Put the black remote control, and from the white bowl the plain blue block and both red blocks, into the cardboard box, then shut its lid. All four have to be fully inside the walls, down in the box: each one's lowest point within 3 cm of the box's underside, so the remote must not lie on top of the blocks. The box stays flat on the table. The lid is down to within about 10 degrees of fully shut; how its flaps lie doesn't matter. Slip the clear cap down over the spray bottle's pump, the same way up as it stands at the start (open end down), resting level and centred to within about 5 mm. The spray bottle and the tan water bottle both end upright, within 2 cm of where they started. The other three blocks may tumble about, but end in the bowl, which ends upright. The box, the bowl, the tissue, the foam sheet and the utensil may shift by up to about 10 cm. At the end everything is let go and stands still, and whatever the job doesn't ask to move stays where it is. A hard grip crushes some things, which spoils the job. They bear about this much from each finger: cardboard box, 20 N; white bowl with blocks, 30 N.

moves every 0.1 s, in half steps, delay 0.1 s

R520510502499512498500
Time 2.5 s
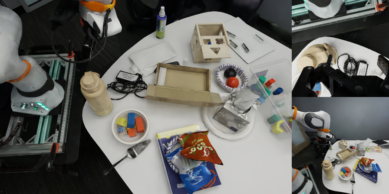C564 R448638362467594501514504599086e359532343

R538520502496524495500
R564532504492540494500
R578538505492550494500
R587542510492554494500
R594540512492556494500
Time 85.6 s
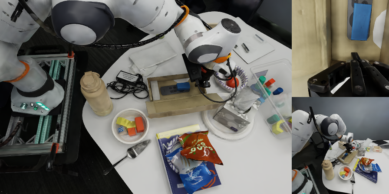C564 R559698363493600497484502599000e462570345

hold
R498460501502500499540
R498422501502500499540
R478384487503498500538
R455360472504498502529
R429382460507498502519
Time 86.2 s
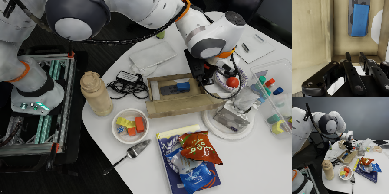C564 R560689362494600496484503599027e460566344

R407414450508496503510
R395444445510496505500
R408468460510496505500
R411474463510494502500
R412472465511494501500
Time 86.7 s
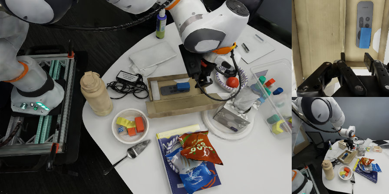C564 R548674351491600496485502599042e449552340

R411468460511494498500
R425470467510496497500
R425468464512496495500
R422468464512494495500
R417466458512494495500
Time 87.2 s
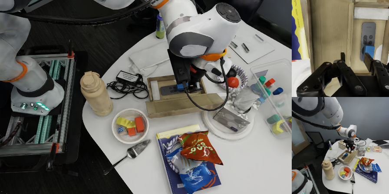C564 R537669343489599499484499599042e441544338

R429472466509496495500
R428470465509496495500
R425470464509494495500
R420468458510494494500
R432472466509496495500
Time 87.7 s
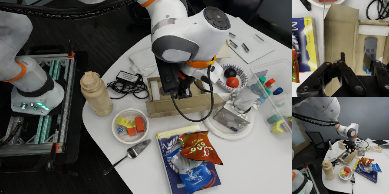C564 R524663334488599502482496598042e430537337

R428474462508496493500
R424476457509496495500
R416478451509496495500
R430482458509496495500
R427488457507496496500
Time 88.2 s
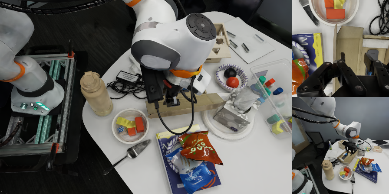C564 R514660326487599504482494598042e421533337

R424496454507496496500
R417500450507496496500
R431502459509496495500
R432508458508496493500
R433514455508496493500
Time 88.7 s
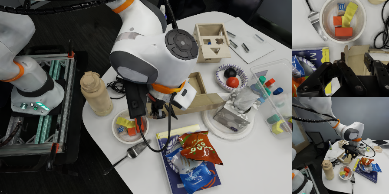C564 R501659315486599506481491598042e413530337

R427522449508496493500
R442520457506496492500
R450540466506498492500
R458558475505498490500
R460572481505498490500
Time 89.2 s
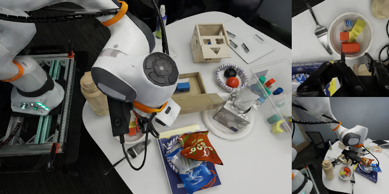C564 R491663307484598508480488597042e411529336

R470564486503498492500
R481564493505498493500
R493560498503498492500
R500558500503498492500
R500554500503498492500
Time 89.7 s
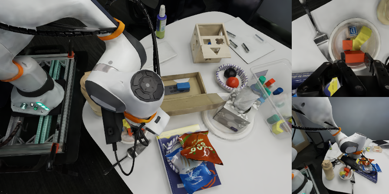C564 R486673305485598509480488597042e413530334

R500548500502498493500
R500540500502498493500
R500534500502498493500
R502530499502498493500
R502528499502498493500
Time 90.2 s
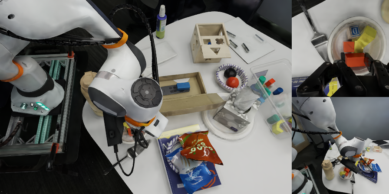C564 R486680305484598510480487597042e418532332

R500528500502498493500
R500524497501498492500
R500520497501498492500
R500514497502498493500
R499510498502498493500
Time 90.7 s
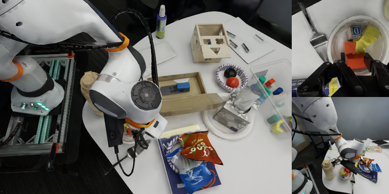C564 R486683306485598510480487597042e420533330

R500508497502498493500
R500508497502498493500
R499508498500498494500
R497506500
hold
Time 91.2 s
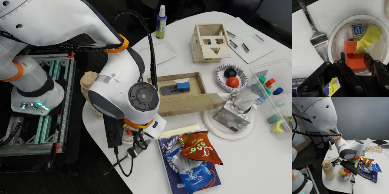C564 R486684305487599510478487597042e420533330

hold
hold
hold
hold
R498520501500502500500
R500538503503504500500
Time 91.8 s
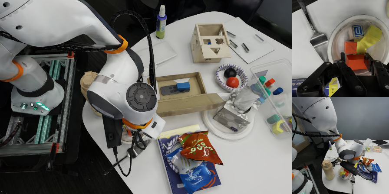C564 R485685305488599510478487597042e421533330

R498544504503506500500
R495548504
R497544503
R498538504
R498532504
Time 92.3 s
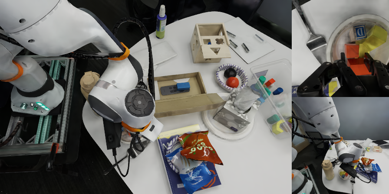C564 R485692306488599511480486597042e425536327

R498528504
R498524504
R498522504
R497522505
R498518504
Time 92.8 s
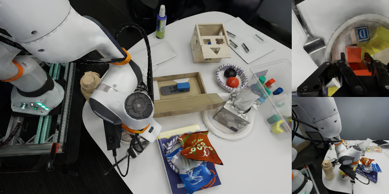C564 R484696306488599511481486597042e428538326

R498512504
R501506504
R503504503
R503502503
R503502503
R503502503
R503502503
R503502503
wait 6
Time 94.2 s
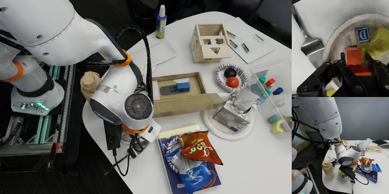C564 R484698307488599512480486597042e429539325

hold
R502500499500500500460
R502500499500500500460
R502500499500500500462
R502500499498500501471
R500500500498500501471
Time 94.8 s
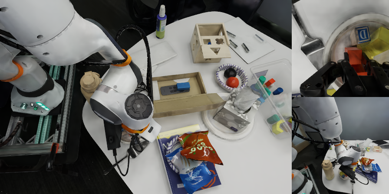C564 R484698307488599511480486597029e429539325

R500500500498500501471
hold
hold
hold
hold
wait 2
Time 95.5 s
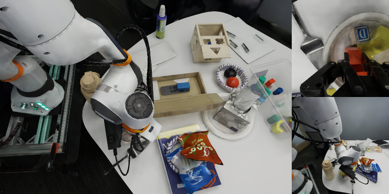C564 R484698307488599511480486597029e429539326

hold
hold
hold
hold
hold
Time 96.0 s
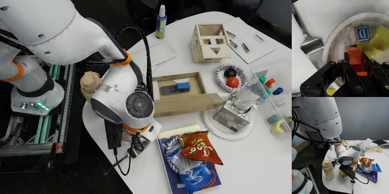C564 R484698307488599511480487597029e429538326

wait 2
R497484497
R499466496
R499430496
R500396497
R502360499
R501336502
R504326507
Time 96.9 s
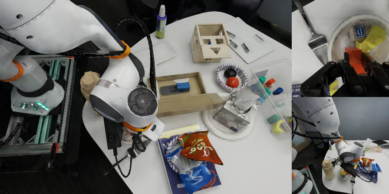C564 R485686305487599511481487597029e422534329

R505326512
R528352539
R553378565
R567420582500502500490
R575450588
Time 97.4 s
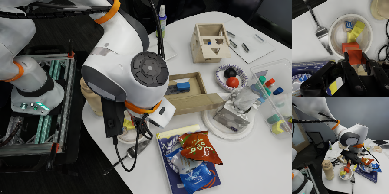C564 R492657309488599509481489597029e407528338

R573470585
R552486561
R557496557501502502490
R562504557
R573506567
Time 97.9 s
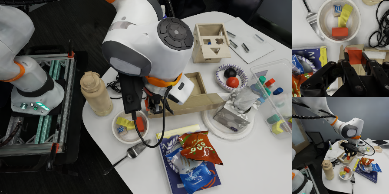C564 R502653319488599508482490598029e409529340

R558506556
R560514554
R564522553500500503490
R572528559
R559524550
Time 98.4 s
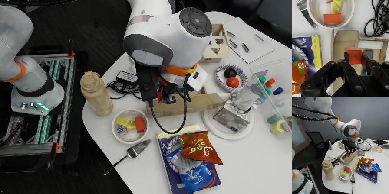C564 R514656329488599507483491598029e419532339

R563528552
R568530552500500500490
R576532558
R563526549
R567530553
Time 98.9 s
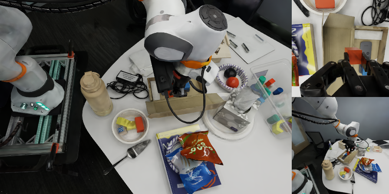C564 R523661336487599505483492598029e428536338

R571532555500500500490
R580534560
R565526552
R565528555
R568530555500500500490
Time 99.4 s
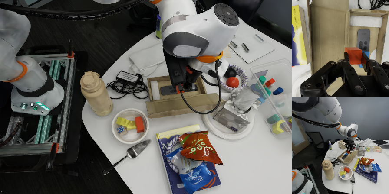C564 R534667344487599504483494598029e438542338

R576532561
R558524553
R560526554
R564528553501500502490
R573530558
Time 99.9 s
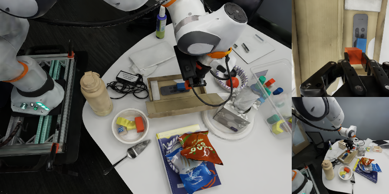C564 R545673352488599503483495599029e448550340

R559522550
R552538545500500503490
R549554539
R548562538
R540550531
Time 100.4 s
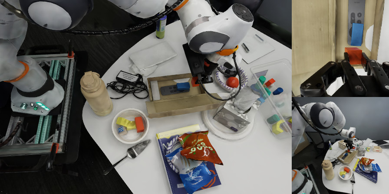C564 R554680360488599501484497599028e456560343

R528548523
R519542516
R515536511
R512532511
R513526512
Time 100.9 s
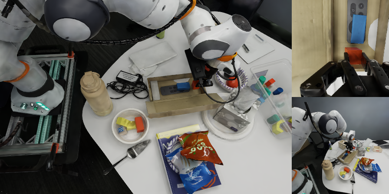C564 R556691361486599501484497599028e461568344

R515520514
R515518514
R515516514
R513516512
R513516512
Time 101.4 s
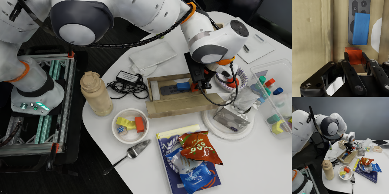C564 R556696361485599501484497599028e463571344

R513510512
R515504514
R515500514
R513496512
R513496512
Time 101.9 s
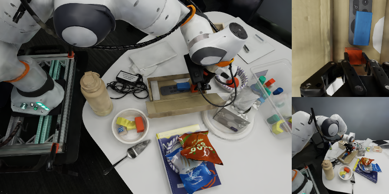C564 R556697362485599501484497599028e463572344

R513496512
R509498511
R505500509
R502500506
R501500504
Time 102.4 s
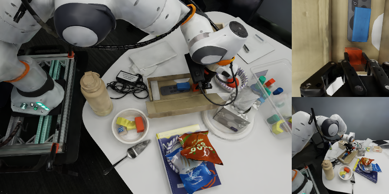C564 R558697363487599501483497599028e464573345

hold
hold
R498500504
R498500504
R498500504
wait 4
